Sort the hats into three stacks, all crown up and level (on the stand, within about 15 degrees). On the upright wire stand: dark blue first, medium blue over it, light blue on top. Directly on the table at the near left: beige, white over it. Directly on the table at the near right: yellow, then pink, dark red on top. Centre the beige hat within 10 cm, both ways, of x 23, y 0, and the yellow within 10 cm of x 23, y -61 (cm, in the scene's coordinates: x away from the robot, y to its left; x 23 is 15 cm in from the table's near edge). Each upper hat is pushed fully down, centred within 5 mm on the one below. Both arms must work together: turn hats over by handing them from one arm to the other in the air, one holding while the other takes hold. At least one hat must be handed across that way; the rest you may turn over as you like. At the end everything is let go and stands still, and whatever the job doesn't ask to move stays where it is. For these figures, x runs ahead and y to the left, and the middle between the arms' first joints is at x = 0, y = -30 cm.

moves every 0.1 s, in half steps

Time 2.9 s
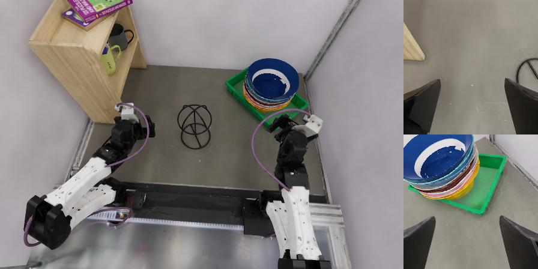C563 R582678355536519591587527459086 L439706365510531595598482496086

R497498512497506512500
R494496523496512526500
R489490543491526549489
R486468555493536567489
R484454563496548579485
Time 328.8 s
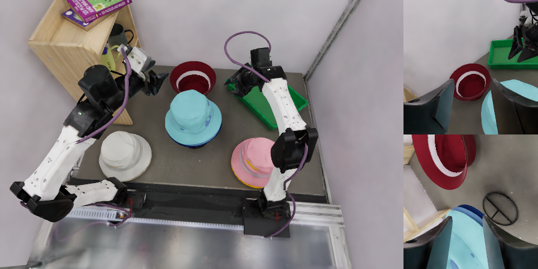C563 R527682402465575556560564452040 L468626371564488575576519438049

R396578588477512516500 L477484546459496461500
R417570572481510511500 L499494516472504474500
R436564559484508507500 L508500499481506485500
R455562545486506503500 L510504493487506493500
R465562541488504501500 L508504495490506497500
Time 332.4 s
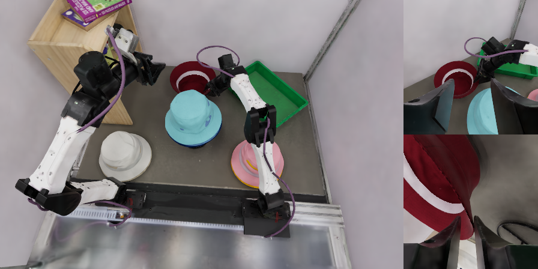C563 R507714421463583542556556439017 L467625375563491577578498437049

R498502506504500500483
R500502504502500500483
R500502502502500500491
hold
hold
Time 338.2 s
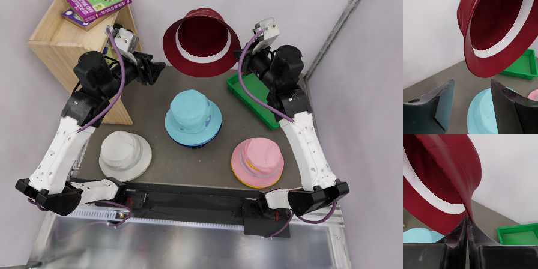C563 R525619385448499585585497552000 L467624375563490577578498437049

R504506500
R502506500
R500506498
R500506498
R502506500
R502506500
R502506500
R502504498
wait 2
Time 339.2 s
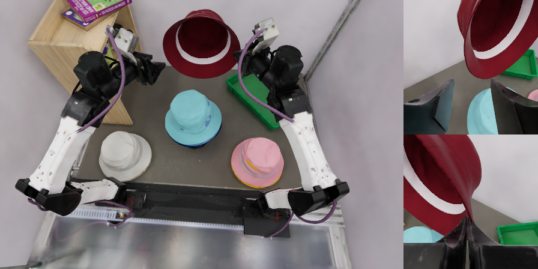C563 R525620385448500585585497552000 L467624375563490577578498437049

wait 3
L511502513
L520502529
L529502542500500498492
L534502552500500498492
L531504546500500498494
L528498534500500498491
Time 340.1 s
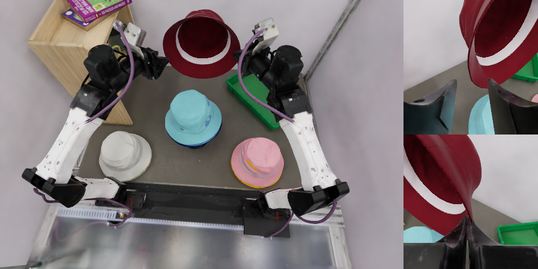C563 R525620385448500585585497552000 L470626382562492578578498438040

L524492524502502496492
L524488520502502496494
L523494516
L523498516500502498492
R498504502 L525500516500502498492
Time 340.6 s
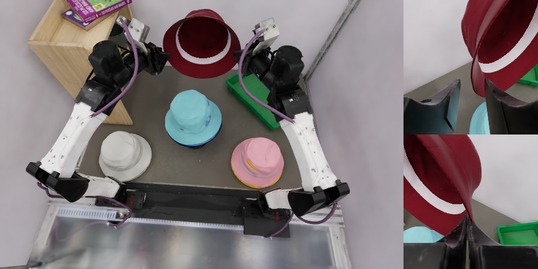C563 R525620385448499585585497552000 L472625385562490578578498438029

R498504502 L525500518500502498494
R498504502 L523498516
R500504502 L519500513500502498493
R500504504 L517500507500504498493
R500504502 L514498503500504498495
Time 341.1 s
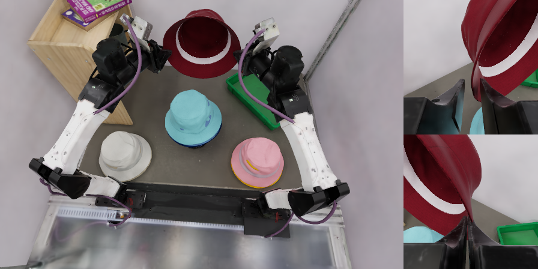C563 R525620385448499585585497552000 L473625387562490578578498438020

R498504502 L514498503
L514500503
L512500503
L510504501498502498480
L504502502498500498480
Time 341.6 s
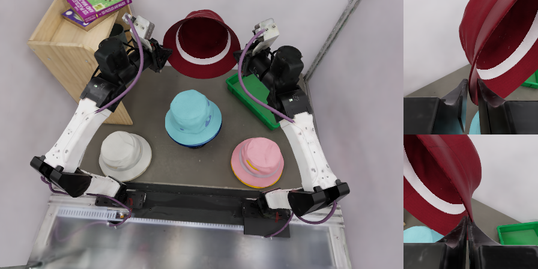C563 R525620385448500585585497552000 L475625387563490577578498437006

L502498500500500498488
L496498502
L496498502
L496498502
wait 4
R500500502500500500530
R500500502500500500530
R500500502500500500525
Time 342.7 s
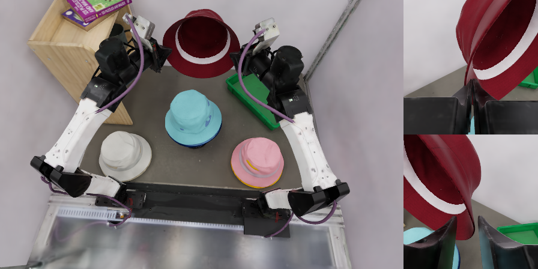C563 R525619385448499585585497552029 L475625387562490578578498437000

R500504500
R500506500
R500506500
R500506500
R511506481
R521506462
R547504428498502500510
R569494403498506502510
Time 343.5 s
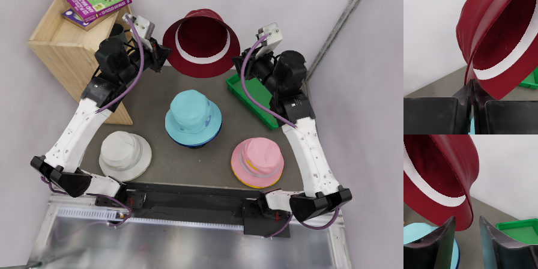C563 R529621381449499586586498551035 L475625387562490578578498437000

R603480400495516510509 L511464491528498504500
R622474411491526517500 L521430484557494508500
R636482432483534521500 L543390455595492513500
R635494446476536526500 L555360424624492517500
R631490449474536528500 L551334394647484516500
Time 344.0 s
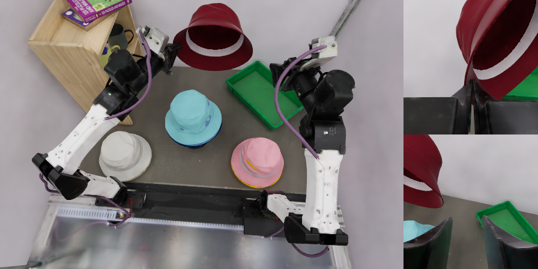C563 R558613367474496596596508526040 L486616383566467567575526439000

R628478443478534530500 L537314375661476511500
R614474440482530529500 L533356373649472505500
R602482447482526529500 L537402375629470503500
R570496463482514527500 L560486389601472507500
R542502475484506523500 L585552404579474514500
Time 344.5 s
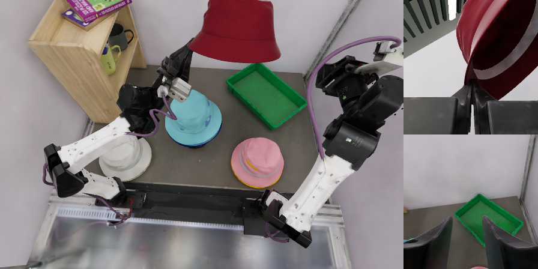C563 R585605356503499600598522497040 L498598363564429529577560480000

R511510489487496517500 L598606409566476521500
R492512495491490513500 L600626411560476524500
R486510497493490509500 L598638409554480526500
R485502493496494504500 L600642409550484529500
R487500493498494502500 L608658416538494533500
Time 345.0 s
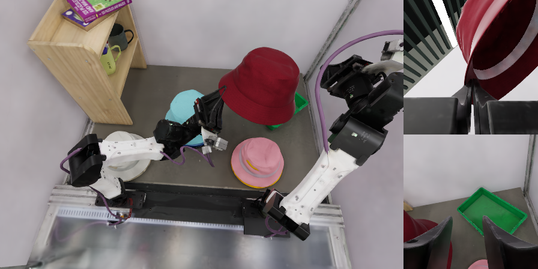C563 R587608357502504600596528497040 L519624347575435513565576503000

R489498493 L619672421527502538500
R492496495 L610660442517504537500
R494496494 L597646457511504535500
R496498498 L577620477508502528500
L565602487506502524500
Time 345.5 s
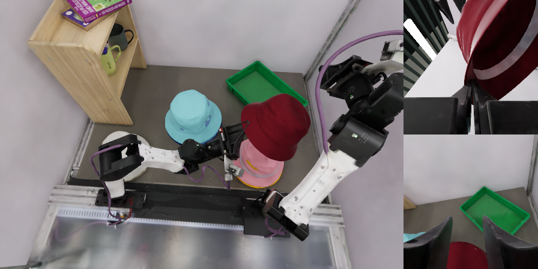C563 R585607356499504600596528500040 L538654339588453506547588506000

R502502502 L562590496503502520500
L562580498503502518500
L554566496503502514500
L544562495503502514500
L531564492503502514500
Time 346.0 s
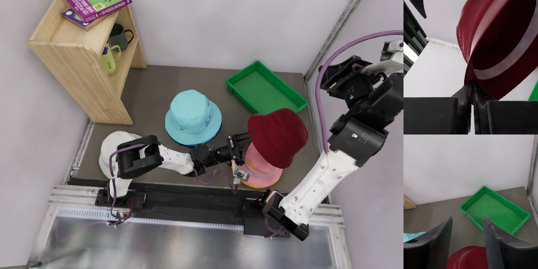C563 R585607356499504600596528500040 L547672341593464507536593503000

L526566492501502516500
L520560493503502514500
L515556491503502514500
L511538489503502510500
L507524489505502508500
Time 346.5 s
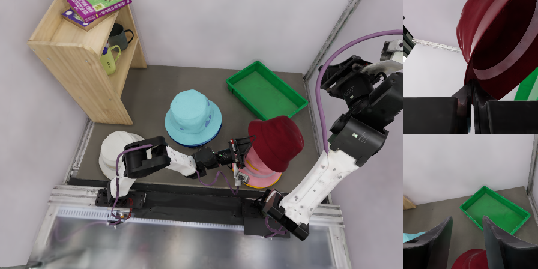C563 R586607356499505600596529499040 L549682341595470508530596502000

L505512490504502506500
L505510490504502504500
L505510488504502504500
L505510488504502504500
L505510490504502504500
L503510492
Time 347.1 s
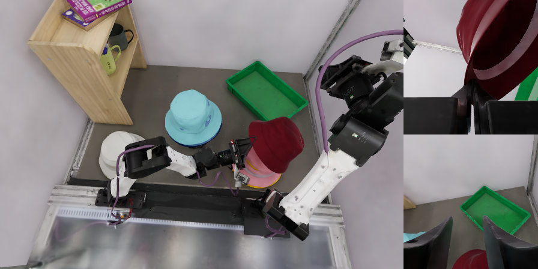C563 R586607356499505600596529499040 L550682340595471507529596503000

L502508496
L500506498
hold
hold
hold
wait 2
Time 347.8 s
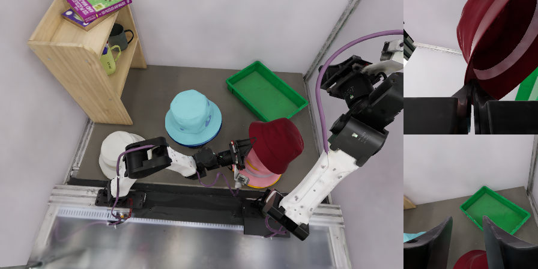C563 R586607356499505600596529499040 L550683340596472506528596504000

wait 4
L498510498
L496518498498500498500
L494528496
L492528497498502496500
L490526499
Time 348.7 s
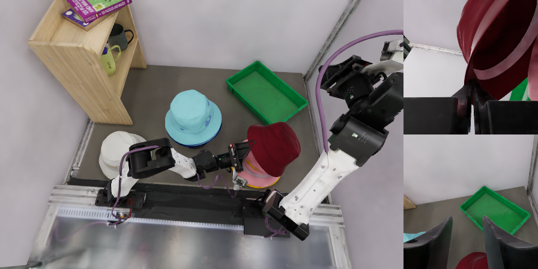C563 R586607356499505600596529499040 L549689339596474506526596503000

L490522499498502494500
L486528497498502498514
L480536497496502502506
L470536496496500506505
L464538497495500508500
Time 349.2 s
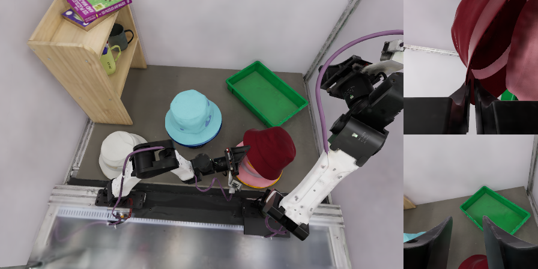C563 R586607356499505600596529499040 L546698338598479505521598502004

L462538497495500510500
L464544499495500514500
L468548500495500516500
L470554502493500521494
L474570504492498527514
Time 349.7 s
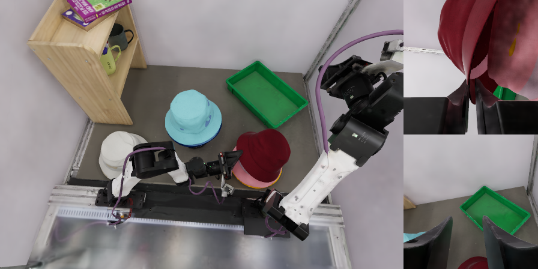C563 R586607356499505600596529499040 L540705336599485505515599501006

L476586506490498531500
L482600507491498537505
L491590511491498537494
L497578510490498535500
L497574508491498537500
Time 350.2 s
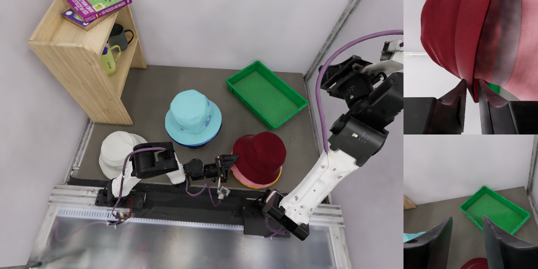C563 R586607356499505600596529499040 L537715335600498505502600498014

L497574508491498537504
L497570510491498539500
L495564510491498537500
L495544510492498531500
L497530510494498527500
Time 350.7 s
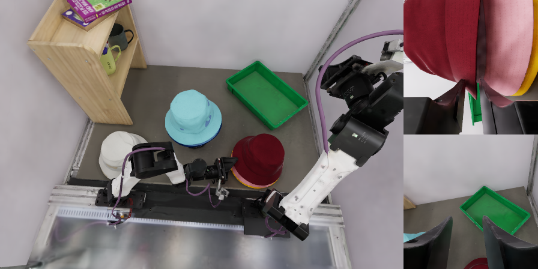C563 R586607356499504600596529500040 L537723335599513505487599495018

L497528510494498528500
L497532510492498529507
L497534510492498531507
L501518512494498523508
L509492513497498512500
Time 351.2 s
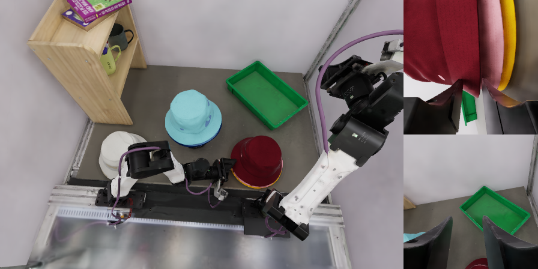C563 R586607356499504600596529499040 L535730335596527504473596492026

L513468515
L517452515502498494500
L503458512501498492500
L491460511501498492500
L483462509501498492500
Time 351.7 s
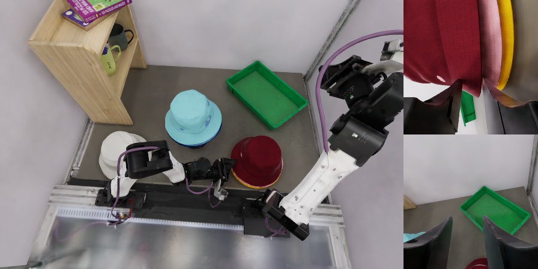C563 R586607356499504600596529499040 L535729335596529504471595492027

L476464508501498492500
L478466508501498492500
L482472507502498494500
L485476509
L485480509502498498500
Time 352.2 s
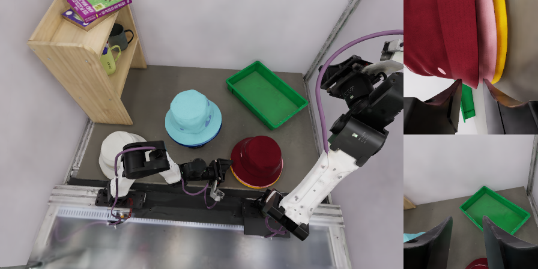C563 R586607356499504600596529499040 L531729334596529504472596492027

L485480509
L487480511
L491476511
L495476512
L497476512
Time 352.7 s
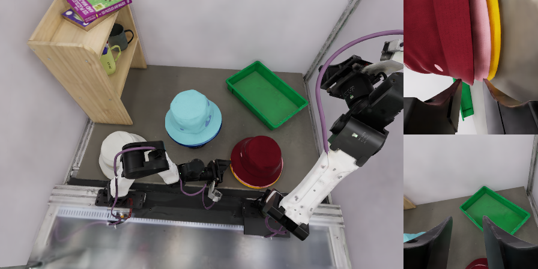C563 R586607356499504600596529499040 L529730333595530504471595492027

L499474512
L499474512
L499476512
L499478510
L498490504
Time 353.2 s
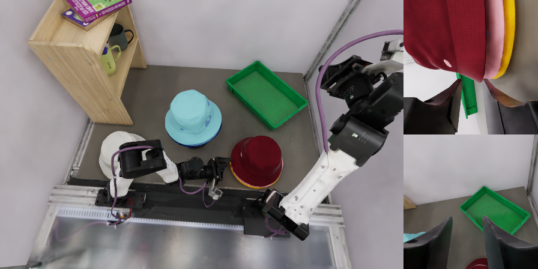C563 R586607356499504600596529499040 L529726335596526505474596492027

hold
L498510498
L498510498
L498510498
L498510498
L498508500
L500506500
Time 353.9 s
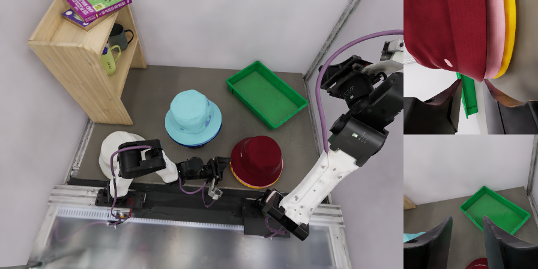C563 R586607356499504600596529499040 L529726335596527505473596492027

L500504500
hold
hold
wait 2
L504476500488494501500
L508452497476488502500
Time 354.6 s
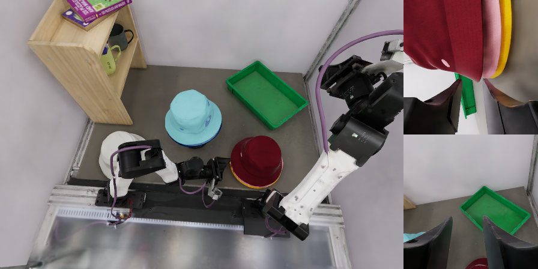C563 R586607356499504600596529499040 L528727335595529505471595491027

L516402497454476503488
L524356498436464503488
L532336496420456506484
L524354496411454512492
L530422506417458524492
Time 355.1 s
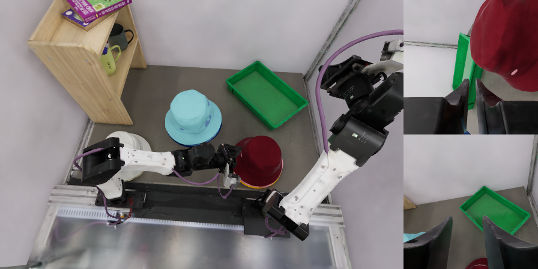C563 R586607356499504600596529499040 L537691334597524511483588456007

L543482511428466531500
L563534516450476532500
L581562518466484528500
L588566522480488524496
L592546526487490515500
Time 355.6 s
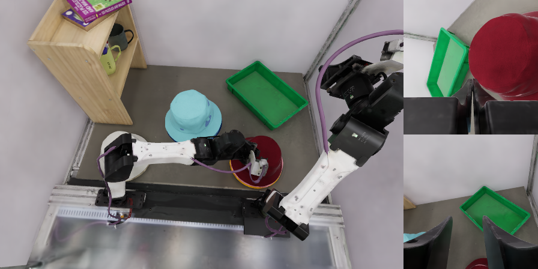C563 R586607356499504600596529499040 L552691336591539513479573435000

L574524523492492507500
L552516520494492500500
L521524513496492500500
L507530508496494500500
L500534504496494498500
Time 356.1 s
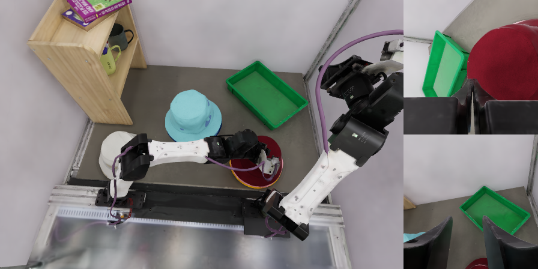C563 R586607356499504600596529499040 L559695338590541513477571434000

L494542504496494498500
L492546503498494498500
L494534504498494494500
L498522504499494490500
L498514506499494490500
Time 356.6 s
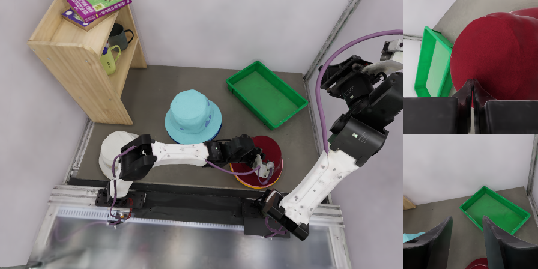C563 R586607356499504600596529499040 L557703337589543513476571433000

L498510504499494492500
L496510504498494496500
L496508504498494498500
L496510504496494498500
L496508504496494498500
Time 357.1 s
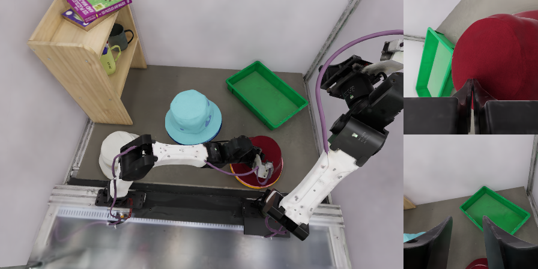C563 R586607356499504600596529499040 L557704337591540513478572434000

L496510504496494500500
L494508502496494500500
L494508502
L494508502
L496508502
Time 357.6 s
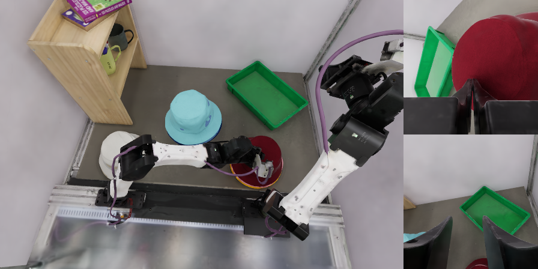C563 R586607356499504600596529499040 L557704337591539514480571432000

L496508500
L496508500
L496508500
L496508500
L496508500
L496508498
L496508500
L496508500
L498506500
L498506498
L498506498
L498506500
L498506500
L498504500
L498504498
L498504498
L498504498
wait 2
L498482500
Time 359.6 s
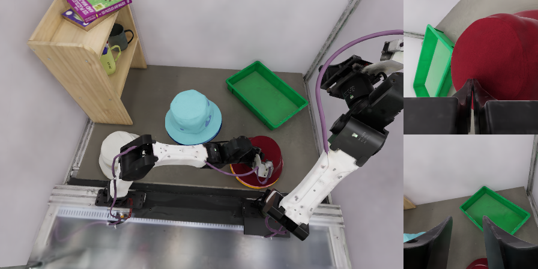C563 R586607356499504600596529499040 L557704338591540515480571432000

L498460500
L470440494510506499514
L443420490520510495508
L399418483535516487517
L374420479549522482509
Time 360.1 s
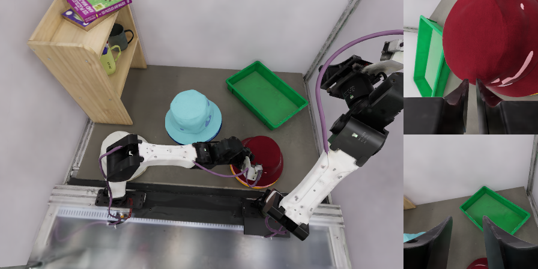C563 R586607356499504600596529499040 L541705335586549514470571436013

L372412479558528472521
L386392482565532459513
L405378485565532453519
L415378484563532451511
L447382488555528454511
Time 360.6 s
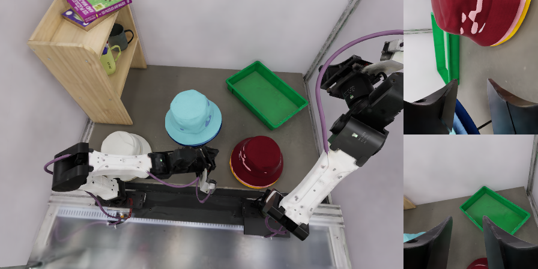C563 R586607356499504600596529499040 L510703332589544513463586464040

L469392488545524459500
L504402494534518464500
L520414495522514468500
L528420498516512471500
L528424498512510471500
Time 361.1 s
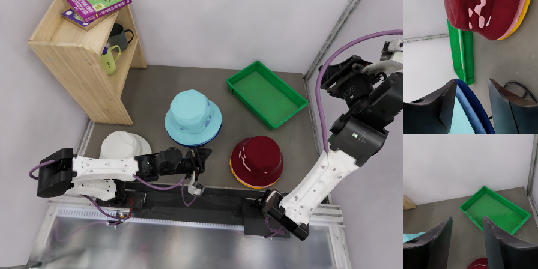C563 R586607356499504600596529499040 L505699331592538512465591477042

L528424500512508471500
L528426498510508471500
L526428500510506471500
L522434500508504473500
L518444503506502477500
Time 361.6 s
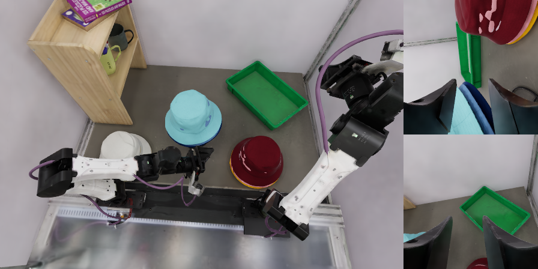C563 R586607356499504600596529499040 L507695331594532509470593480042

L514454503505500484500
L510466503503500488500
L506476504501498492500
L502486502
hold
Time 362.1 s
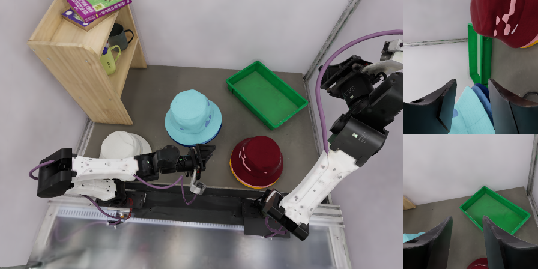C563 R586607356499504600596529499040 L509690331596525509477596482042

hold
L498504502
L498504502
L498504502
L498504502
L498504502
L498504502
L498504500
hold
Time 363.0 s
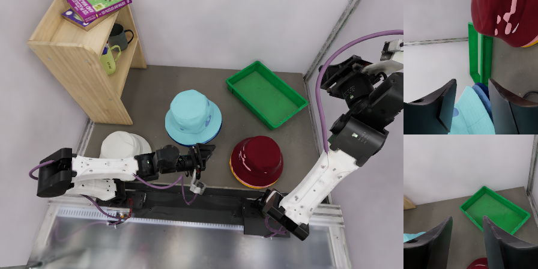C563 R586607356499504600596529499040 L509690332596525510477596482042

hold
hold
hold
hold
hold
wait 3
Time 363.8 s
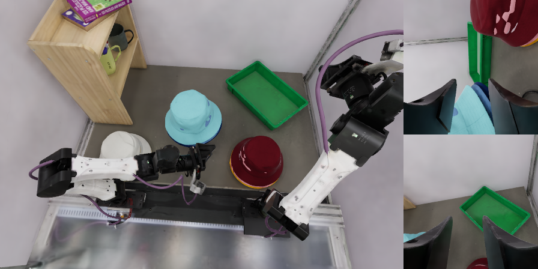C563 R586607356499504600596529499040 L509690332596526510476596482042

hold
hold
hold
hold
hold
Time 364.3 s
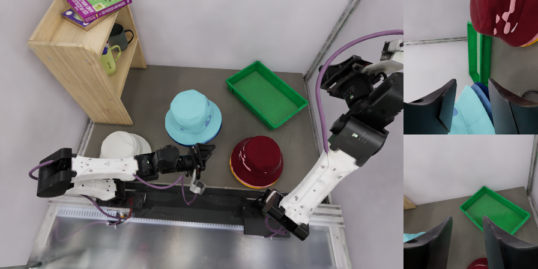C563 R586607356499504600596529499040 L509690332596526510476595482042

done
